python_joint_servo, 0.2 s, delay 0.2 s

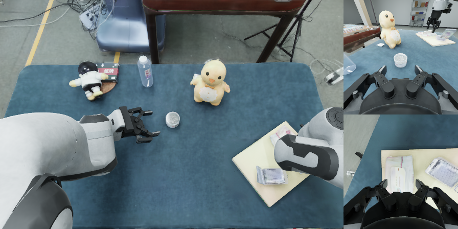R joints -13 17 -17 -140 -16 161 88, 425 -522 59, -1 -20 -98, -53 83 -16, 85. L joints -16 30 8 -128 -106 123 109, 547 28 64, 30 -83 -47, -94 -34 0, 85. Camera 245 -33 851, 39 -1 -92, -2 -100 0
right.servo_j([-0.232, 0.304, -0.302, -2.448, -0.272, 2.818, 1.531])
right.gripper.move(0.085)
left.servo_j([-0.272, 0.524, 0.140, -2.230, -1.848, 2.149, 1.904])
left.gripper.move(0.085)

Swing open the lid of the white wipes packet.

right.servo_j([-0.179, 0.312, -0.355, -2.465, -0.335, 2.874, 1.594])
